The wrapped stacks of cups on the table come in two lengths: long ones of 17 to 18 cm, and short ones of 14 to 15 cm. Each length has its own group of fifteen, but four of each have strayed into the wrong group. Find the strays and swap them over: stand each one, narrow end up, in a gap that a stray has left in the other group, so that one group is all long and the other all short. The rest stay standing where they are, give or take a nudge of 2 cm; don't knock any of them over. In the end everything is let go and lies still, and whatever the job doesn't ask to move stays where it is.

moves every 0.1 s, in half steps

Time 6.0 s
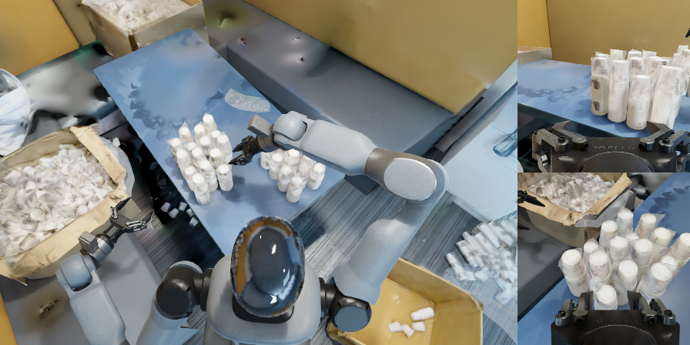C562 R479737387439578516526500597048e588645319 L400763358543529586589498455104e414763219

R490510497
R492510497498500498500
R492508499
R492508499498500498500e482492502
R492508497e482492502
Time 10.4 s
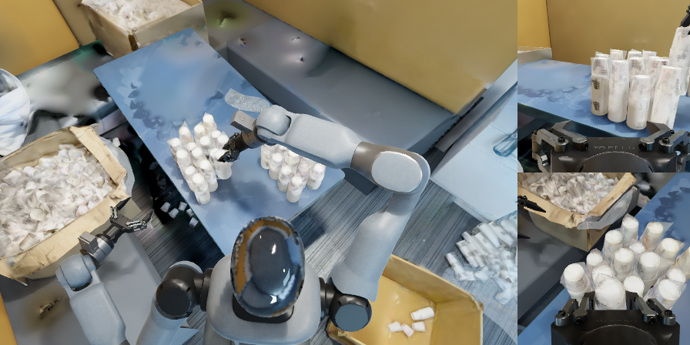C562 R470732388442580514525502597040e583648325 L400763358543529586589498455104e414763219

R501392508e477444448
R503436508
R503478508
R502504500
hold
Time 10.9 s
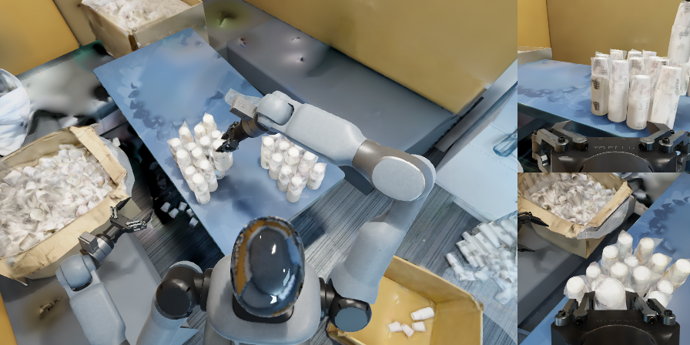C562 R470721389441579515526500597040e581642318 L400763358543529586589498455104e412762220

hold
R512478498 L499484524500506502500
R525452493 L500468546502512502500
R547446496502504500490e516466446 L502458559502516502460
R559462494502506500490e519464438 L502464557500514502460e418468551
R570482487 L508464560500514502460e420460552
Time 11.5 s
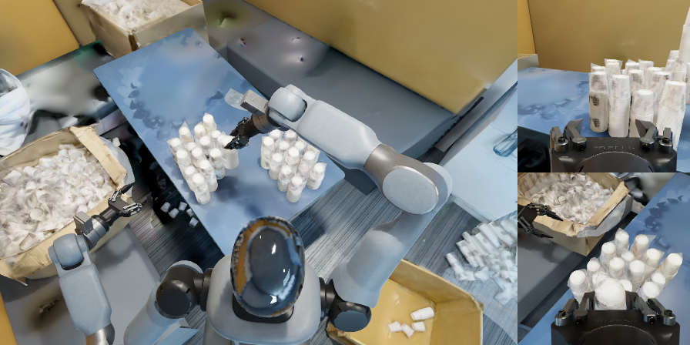C562 R479713387442580516527501596040e584637310 L401754370552529580584501446070e397758231

R573492484500504500490 L510470558498514502471
R573498484500506502490e532482444 L512470558498512502483
R569500481e521478438 L516468559497512504492
R571500483502504498490 L520470557497512504500e440446556
R573498486502506500490 L522468560498512502500e442438555
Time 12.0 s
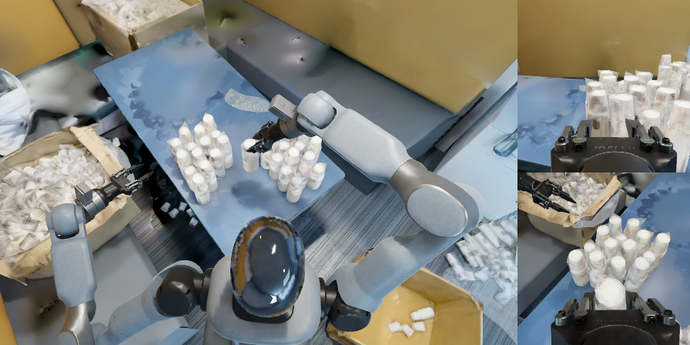C562 R498712383443580519531500595040e592634297 L406745385560532573577501436048e381748246

R571498481 L525478556495510503500
R571500481500504500490e517490446 L527478556495510503500
R569500483e508486445 L533476555496510501500
R571498483500504500490 L533476555495508503500
R571498485500506502490 L535478553495508503500e466428558
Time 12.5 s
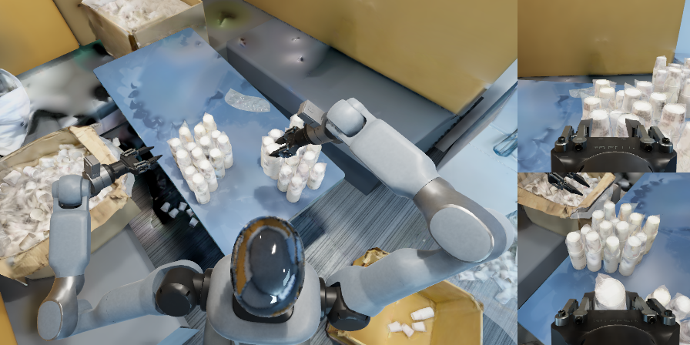C562 R516712379443580521535501594040e600634285 L415739399566536566571501429048e371735262

R571498483500506500490 L539478554495510503500e470420558
R569498481e517500452 L540488550495508505500
R569498483500504500490e513500451 L540488550495508503500
R571498485502506500490 L544484548495508503500
R571498485 L544486548495506505500
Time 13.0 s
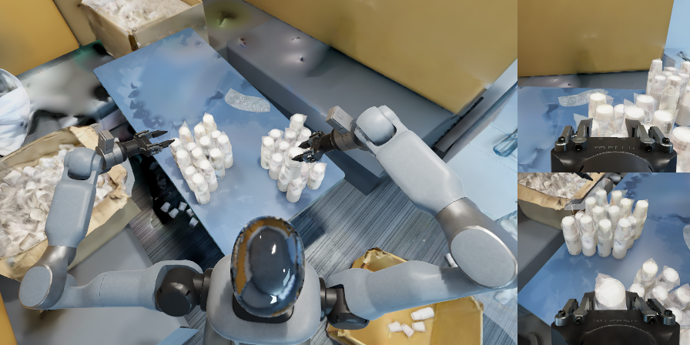C562 R534712375445580523538500592040e606636274 L426735411570540559565500424048e366716278

R569498483500504502490 L548488545495508503500
R569498485500506502490e518510460 L551490543495508503500
R567496485e512508459 L549496543495506505500
R567498485500504500490 L551496541495506505500
R564496489 L553496540495506505500
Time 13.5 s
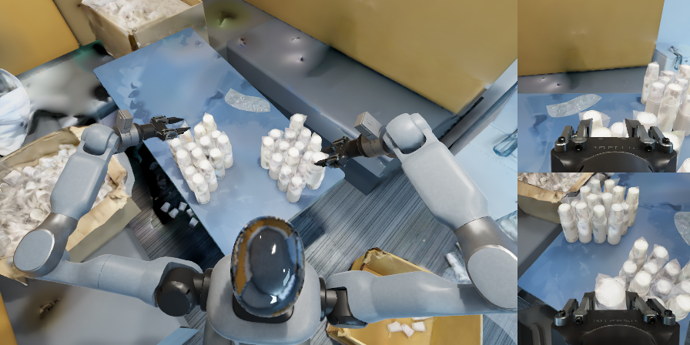C562 R551712371445580524541501591040e612639265 L441731422572545553560499420048e368699294

R560496490502504500490 L553496538495506505500
R556496491502506500490 L556498536497506504500
R552496489 L556498536497506504500
R548496490 L558500532495504505500
R545496492502504502490 L560498532497504506500
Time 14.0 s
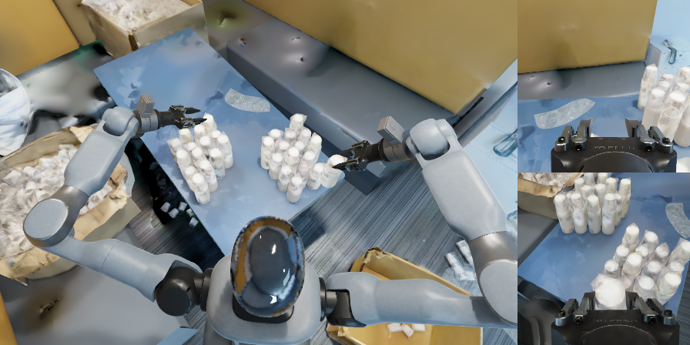C562 R565712368446580526544501590040e615643259 L456730431573549548555499417048e375687308

R544496492 L563500529497506504500
R542496492 L561502528497506504500
R537496495502502500490e502504486 L561502528497504504500
R535496495 L565502527497504506500
R535498495500504500490 L566504521497506506500
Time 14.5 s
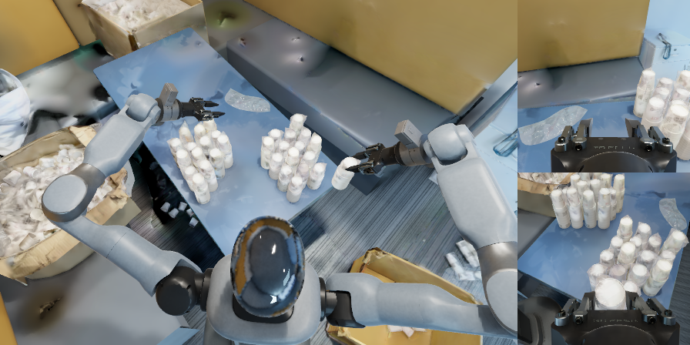C562 R574712366446580527546501589040e617645255 L473730437573553543551499414048e384680321

R533498494 L566502521497506504500
R531498494 L564506521497504504500
R527498496 L566506519497504504500
R527498498 L567506515497504504500
R525498497502502500490 L567508513497504504500
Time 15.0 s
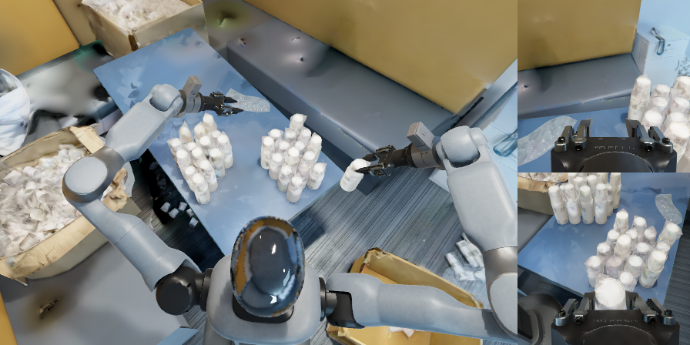C562 R581712364447580528547501588040e618647253 L490731441573556539547499412048e395677332

R523498497 L567508511497504504500
R521498495 L569510511497504506500
R521498497 L567510509499504506500
R520498499500502500490 L568508507499506504500
R518498498 L568510503498506502500
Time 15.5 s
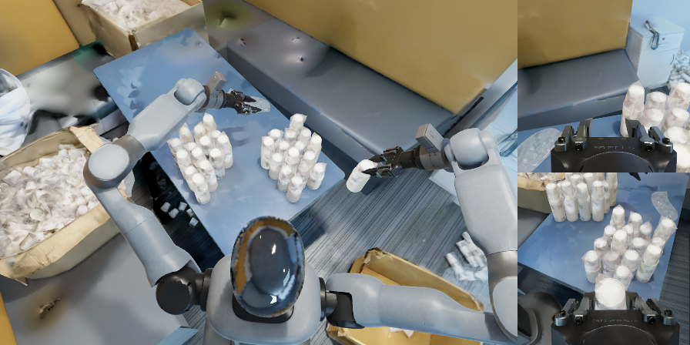C562 R586712363447580528548501587040e619648252 L507733443573560534543499410048e406675341

R519498496 L568512503497504504500
R517498496 L568512501499504504500
R516498498502502502490 L571510500499504504500
R514498498 L569514497497504504500
R512500498 L567512497
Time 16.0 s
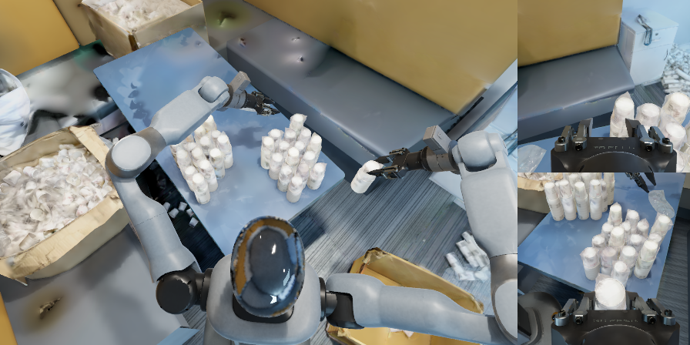C562 R590712362447580529549501587040e620649251 L525736443572562531540500408048e418674348

R508498499 L538508499500502502500e535488511
R506498501 L533508496e533484507
R506498501 L533506498502502502500
R506500499 L539506495
R506500499 L526504500500502502500
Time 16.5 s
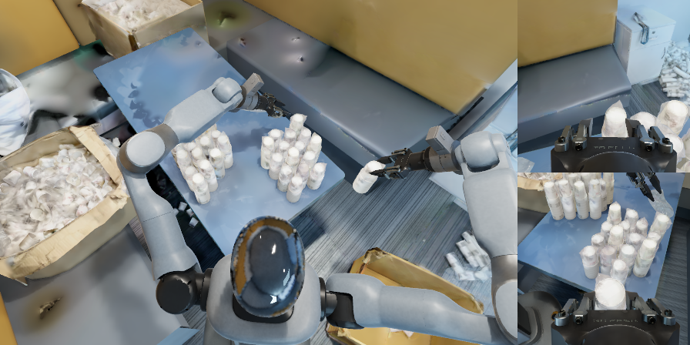C562 R592712362447580529549501587040e620649250 L534738442571564530538500408048e425672350

R504500499e492492499 L520504499
R504500501e492492499 L520504499
R504500501 L519506496
R504500501 L515506496500502500500e520490501
L512502498e520488501
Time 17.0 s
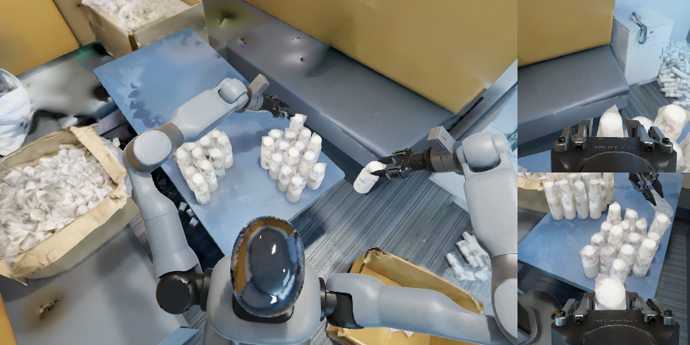C562 R592712362447579529549501587040e619648251 L539739441572564529537500407048e429672351

R502500500 L510500499
R502500500 L510498501
R504500501 L510500499500502502500
L508502499
Re492492499 L504502501
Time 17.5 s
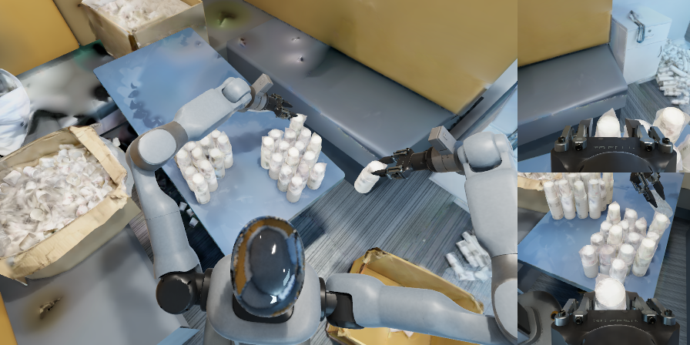C562 R593711362447579530549501587040e619648251 L541739441571564528536500407048e431671351

Re492492499
hold
hold
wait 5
L510522503
L519542507
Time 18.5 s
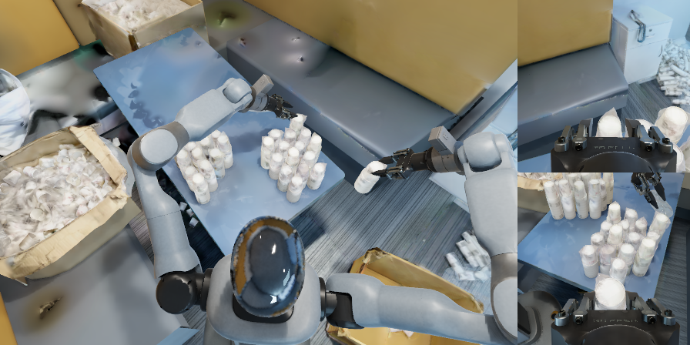C562 R593712362447579529549501587040e618647251 L542742442571564528536500407048e432672352

L516538504
L509528505
L511524512
L513530506
L510522503
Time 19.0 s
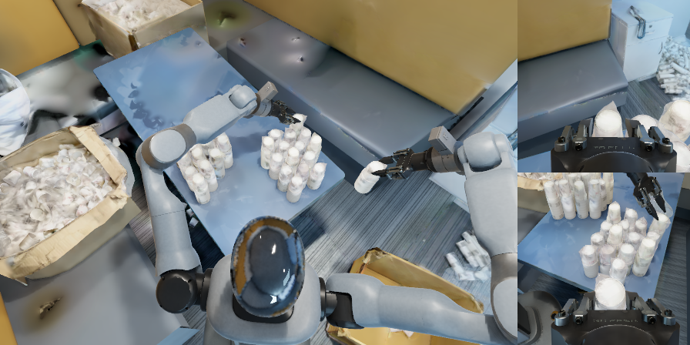C562 R593712362447579529549501587040e618647251 L546750442571565527536500407048e436677355

L505514507
L505514505
L505514505
L505510505
L505508505e495516505
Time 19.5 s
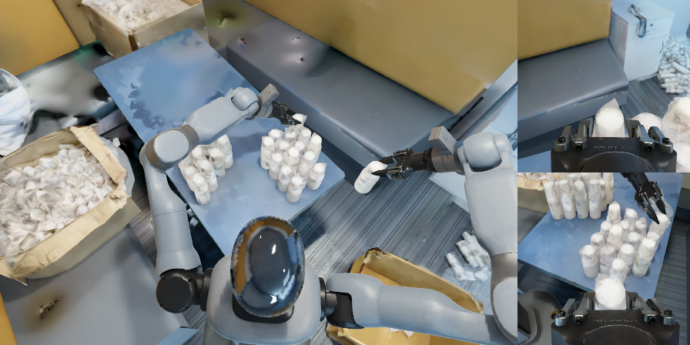C562 R593712362447579529549501587040e618647251 L547754443571565528536500407048e437679356

L506508503e495518505
L504508503
L499502504500498498477
L497498504500498498477
L500496502500498500484
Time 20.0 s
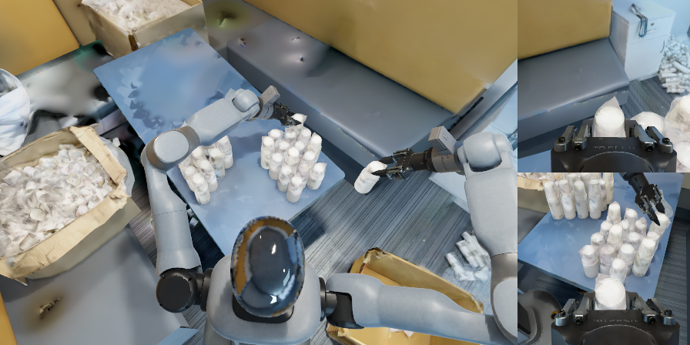C562 R593712362447579529549501587040e618647251 L548755444571565528536500407041e437681357

L500498502500500500484
L500498500500500500485
hold
hold
hold
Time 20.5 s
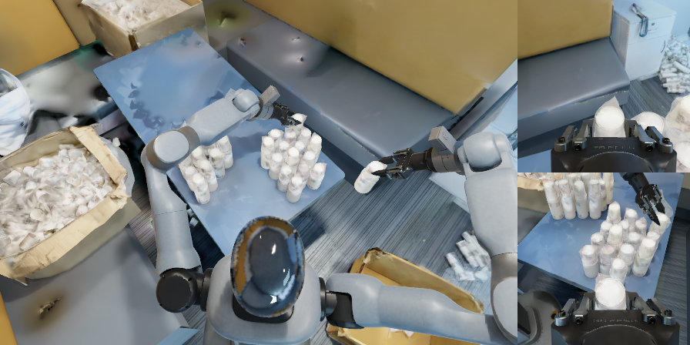C562 R593712362447579529549501587040e618647251 L548755444571565528537500407041e437681357

hold
L500472500
L500446500
L501416504
L499408504
L499402504
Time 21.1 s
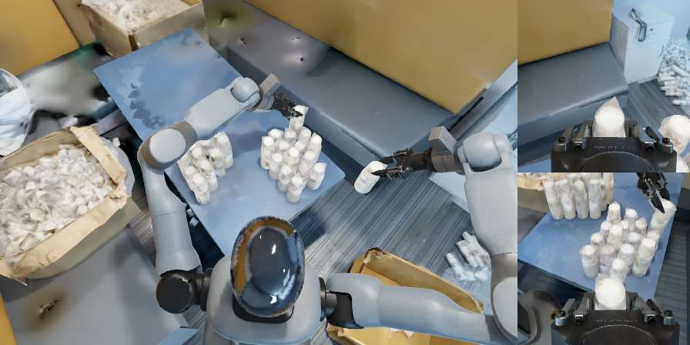C562 R593712362447579529549501587040e618647251 L547740443571565528537500407041e437674354

L502404502
L504408503
L503412505
L501448504
L499480504
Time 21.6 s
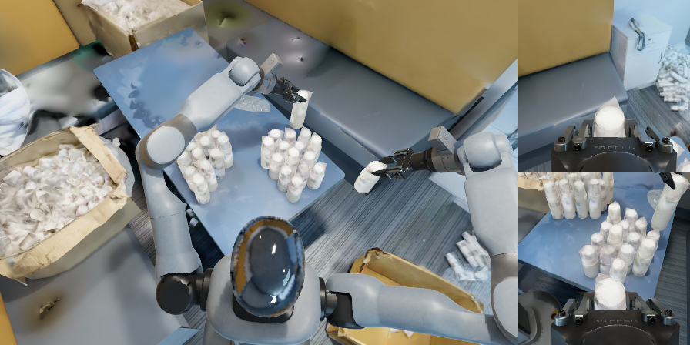C562 R593712362447579529549501587040e618647251 L548721444571565528537500407041e439667351

hold
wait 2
L500474500
L500446498
L489426494
L476430487
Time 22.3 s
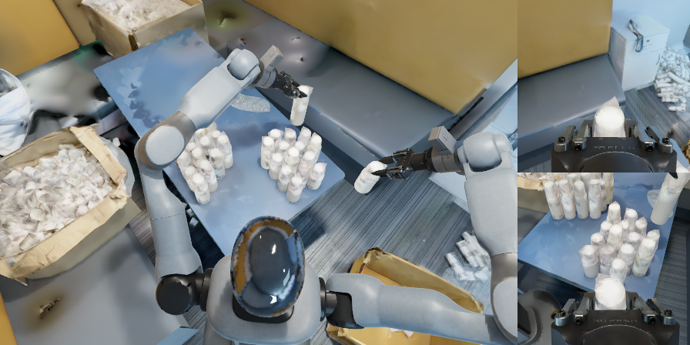C562 R593712362447579529549501587040e618647251 L546712442571565528537500407041e438663349

L457452474
L450468465500498500490e456454456
L447484458e454452449
L447490456
L443494456502498500490
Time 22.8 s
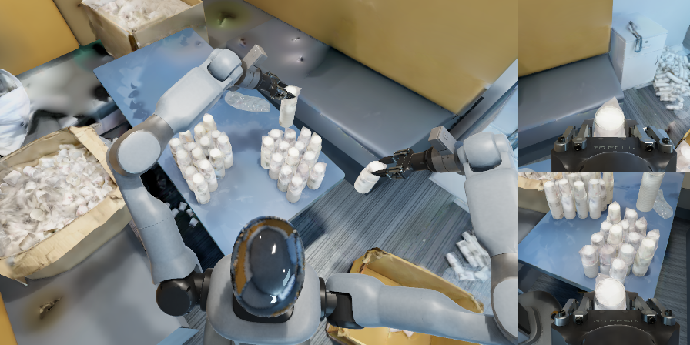C562 R593712362447579529549501587040e618647251 L533706434570565529538500408041e427654339

L445494456
L448494453e459466446
L448496454500498500490e467464443
L446494454
L445494456
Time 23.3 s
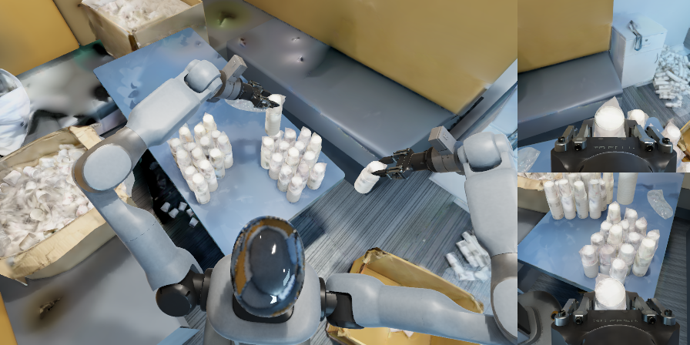C562 R593712362447579529549501587040e618647251 L519704423570564530540500408041e414649326

L445496456
L447494456500498500490e468480441
L445494456e472476438
L445492456
L445494458502498500490
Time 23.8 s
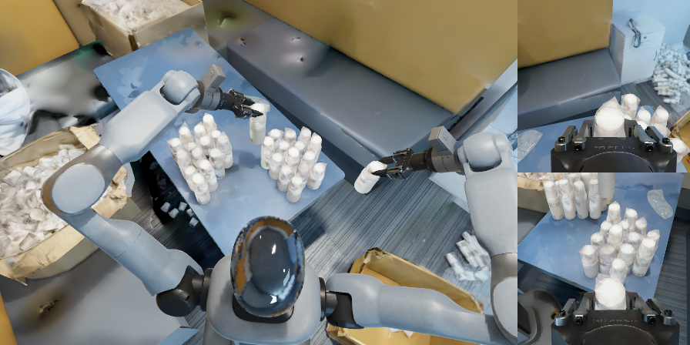C562 R593712362447579529549501587040e618647251 L505703412570564531541500409041e404646312

L447494456
L448494454500498502490e474492438
L445492456e480488437
L445490458
L445492460
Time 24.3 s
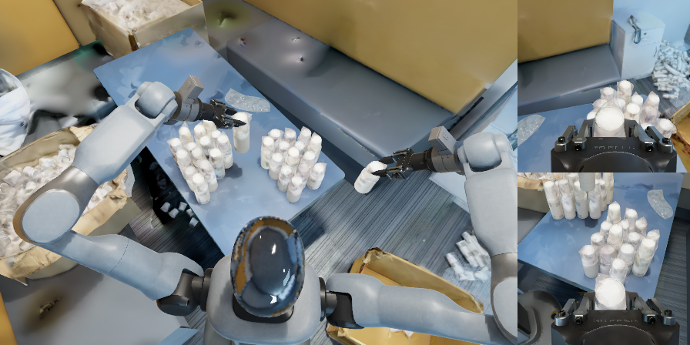C562 R593712362447579529549501587040e618647251 L490702402569565532542500409041e396647298

L447496458500498498490
L447498456e481500433
L447508456500498500490e489494434
L447516460
L460532466
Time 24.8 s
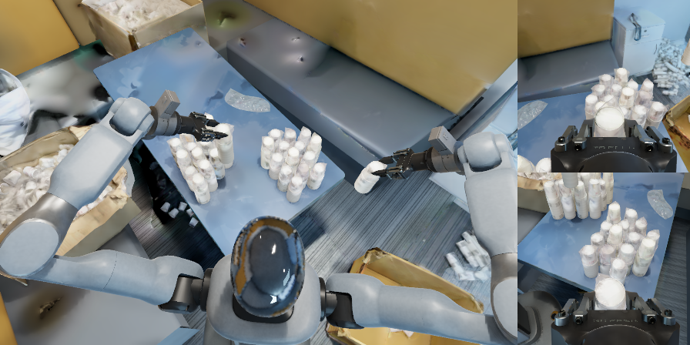C562 R593712362447579529549501587040e618647251 L477704392568565533544500410041e389650285

L471546474e484514468
L486560484e494504483
L493566493
L499570496
L501572496
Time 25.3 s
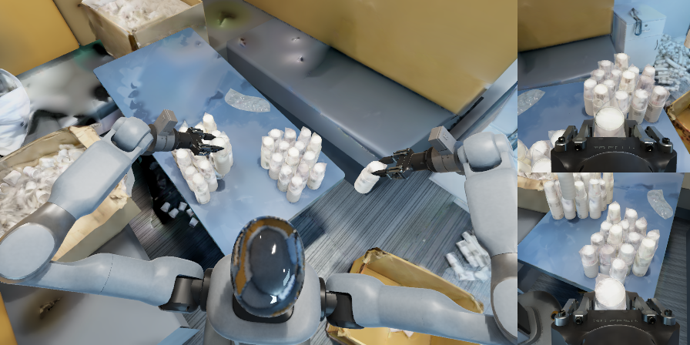C562 R593712362447579530549501587040e618647251 L474719389568565534544500410041e385654283

L503572496
L503572496
L502572498
L502570498
L501570496e479534519
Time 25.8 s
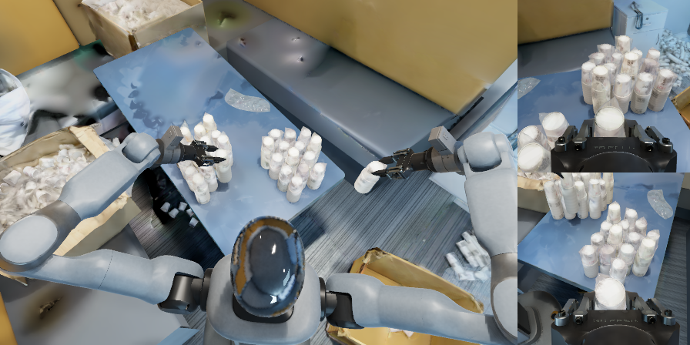C562 R593712362447579530549501587040e618647251 L474737389568565534544500410041e382659288

L501566496e479536519
L505542497
L502532498
L502532500
L500536500
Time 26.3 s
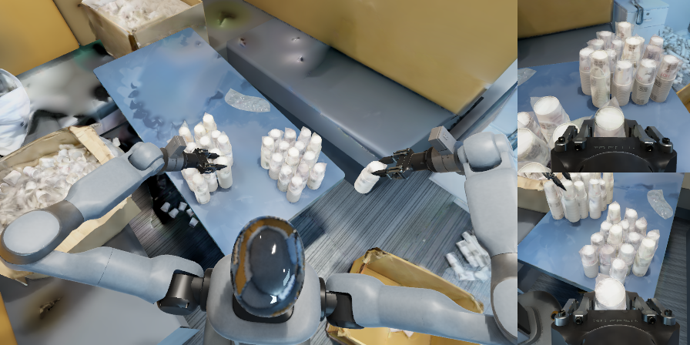C562 R593712362447579530549501587040e618647251 L474748389568565533544500410041e380664292

L500528500
L500518500
L502514500
L502514500
L500514500e492514501
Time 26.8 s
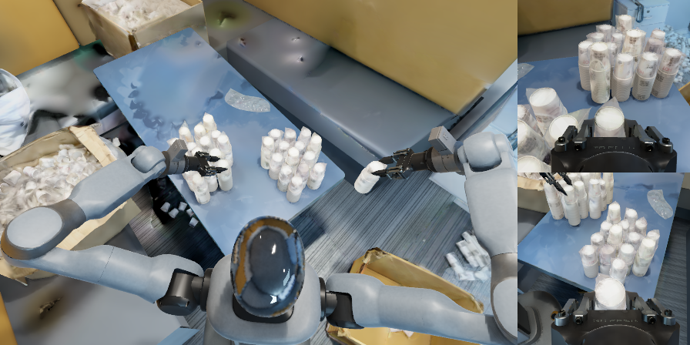C562 R593712362447579530549501587040e618647251 L474753389568565533544500410041e379665294

L500512500e492514501
L500512500
L502510500
L502508500
hold
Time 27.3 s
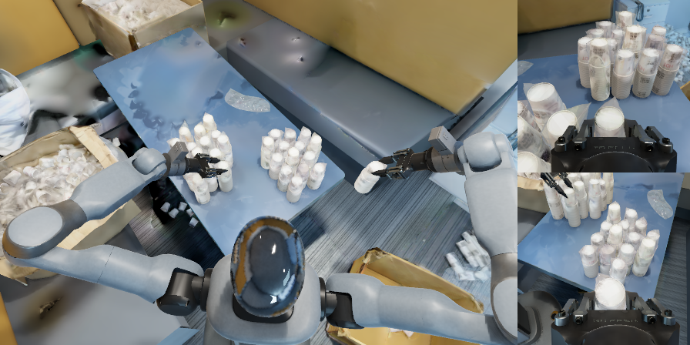C562 R593712362447579530549501587040e618647251 L474755389568565533544500410041e379667295

hold
L502500500502498500514
L502500500502498500506
L500498498
hold
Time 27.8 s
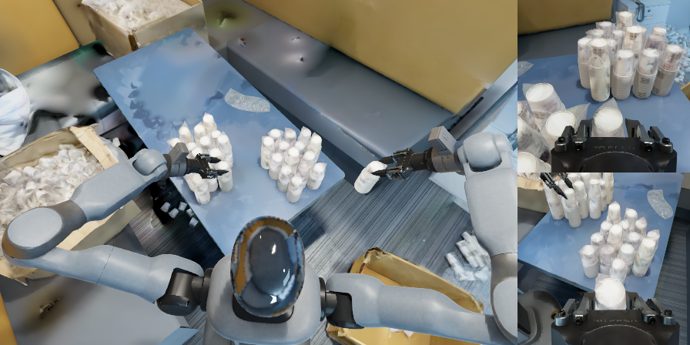C562 R593712362447579530549501587040e618647251 L474755389568565534544500410047e378667294

hold
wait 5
L491476495
L481452489
L471440492500494500500
L463446491500488500500
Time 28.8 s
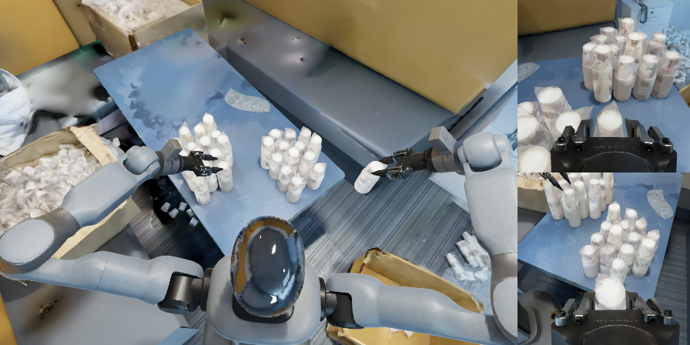C562 R593712362447579530549501587040e618647251 L469747387567565536547500412047e377666286

L453462490500486500500e489508434
L443476488500484502500e493506434
L439488490500482500500
L437492489500482500500
L435498491498482502500
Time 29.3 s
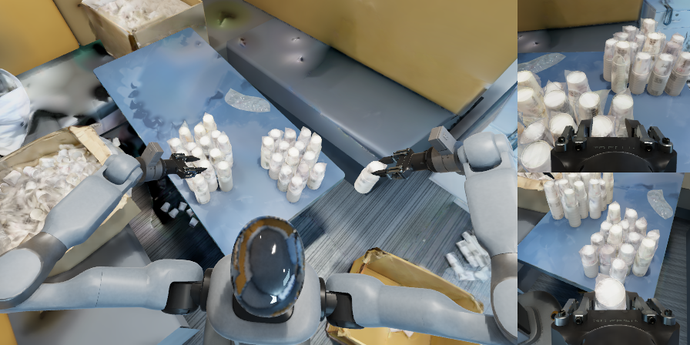C562 R593712362447579530549501587040e618647251 L453743385560566545560500420047e377665271

L437496491500482502500
L462498495500490500500
L468498496500492500500
L464498495500490500500
L462496495500490502500
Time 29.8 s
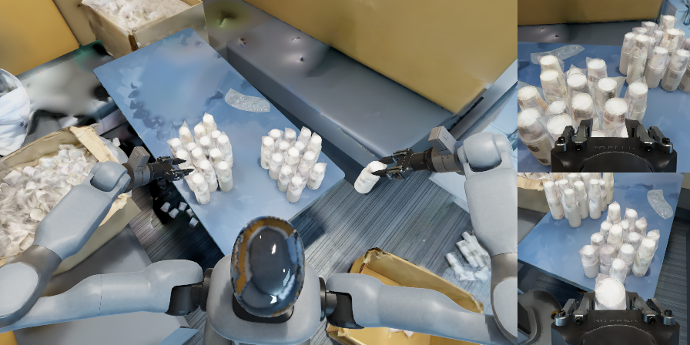C562 R593712362447579530549501587040e618647251 L443743383554567551568500427047e380662263

L474498496500492502500
L480498497500494500500
L482498498500494500500
L484498498
L486498498500496500500
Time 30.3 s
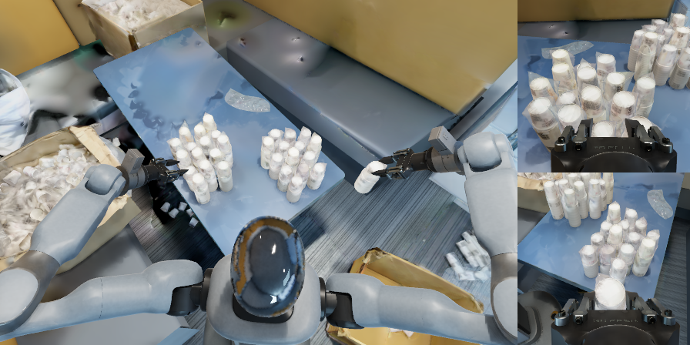C562 R593712362447579530549501587040e618647251 L438743382551567553572500430047e382660259

L488498498
L488498500500496500500
L486498500
L488498500
L494496501
